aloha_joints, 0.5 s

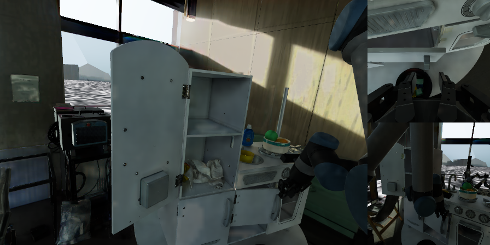R joints -235 -52 139 -195 -80 -27, 403 -263 361, 31 -15 -94, -43 -90 0, 38. Camera 143 510 780, 78 -59 -21, -59 -80 8
[-4.093, -0.906, 2.432, -3.404, -1.404, -0.477, 0.44]

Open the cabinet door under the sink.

[-4.082, -0.873, 2.410, -3.413, -1.406, -0.470, 0.45]
